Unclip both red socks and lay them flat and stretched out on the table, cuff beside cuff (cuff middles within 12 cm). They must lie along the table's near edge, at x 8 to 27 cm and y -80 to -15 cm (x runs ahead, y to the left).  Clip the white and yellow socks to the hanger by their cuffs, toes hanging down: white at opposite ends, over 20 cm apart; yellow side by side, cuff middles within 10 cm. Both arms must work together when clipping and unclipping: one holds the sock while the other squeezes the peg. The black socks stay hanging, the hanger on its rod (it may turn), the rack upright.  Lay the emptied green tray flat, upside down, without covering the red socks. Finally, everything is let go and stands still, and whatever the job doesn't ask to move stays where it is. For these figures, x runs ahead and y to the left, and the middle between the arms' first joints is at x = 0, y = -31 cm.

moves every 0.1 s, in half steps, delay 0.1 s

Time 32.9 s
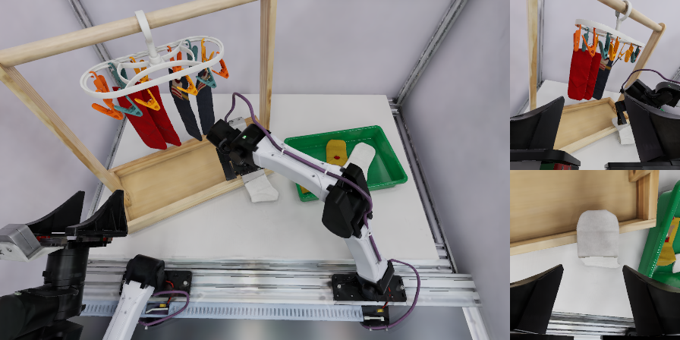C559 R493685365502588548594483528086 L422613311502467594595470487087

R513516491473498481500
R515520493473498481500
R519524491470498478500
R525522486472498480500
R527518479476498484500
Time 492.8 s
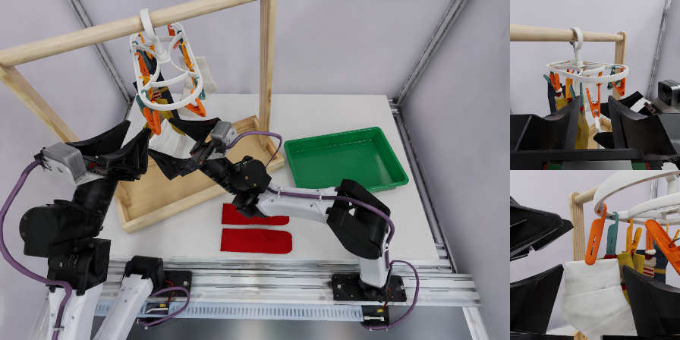C559 R447611346429437532538504593086 L442596337535454581592500461037

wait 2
R509504495
R518508493
R526514488
R532526485499502496500
R538540486498502486500
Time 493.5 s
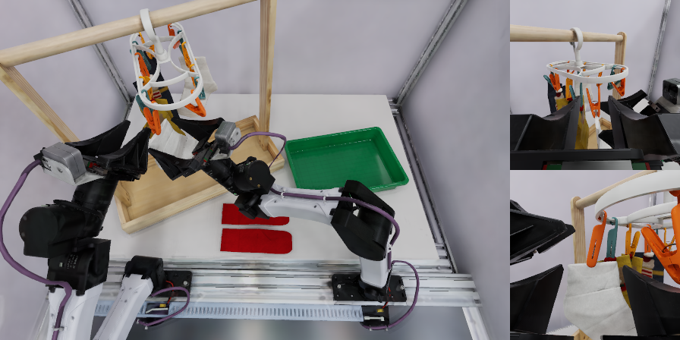C559 R450610344430436531538504593086 L442596337535453581592500461037

R541552483497504479500
R549560484498508470500 L499506490497500500510
R552570487498512462500 L500510482495500497510
R553582491499516453500 L498516473492502497515
R553590497501522446500 L498522470492502497509
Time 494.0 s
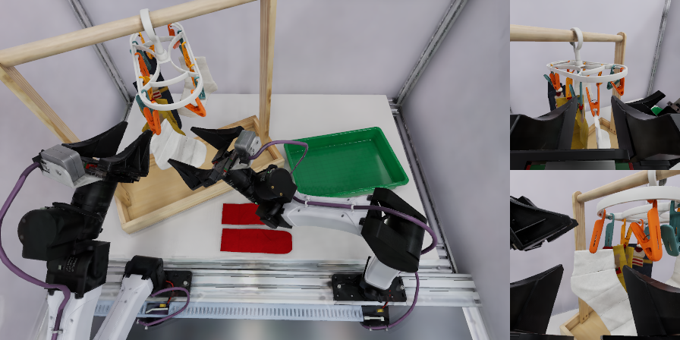C559 R462613339425443534541500591086 L443596334536453581591499459049

R557600501501526441500 L495528476487500498514
R561608503500528436500 L499534477485502497509
R540602510499524448500 L498532489485502497506
R543606513498524446500 L498534489485502497509
R546614516497524444500 L498534486486502496509
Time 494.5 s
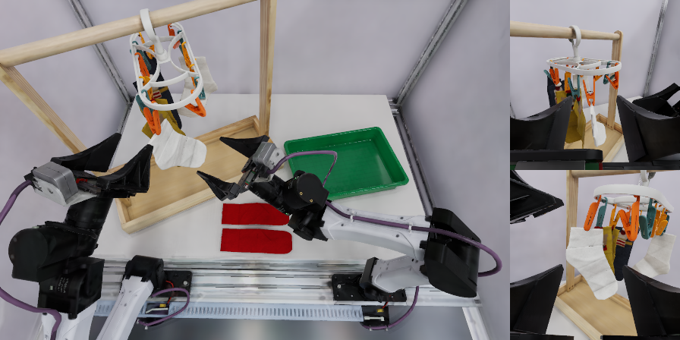C559 R474617336419459541550486585086 L440598329533455583592497461065

R539614517495520449500 L502530487487504498506
R551604516496520450496 L506530482487506498509
R560602520498520449500 L504534483485506497508
R551604519498516452500 L504532486487506498506
R558604518498516452495 L501530483487506498509
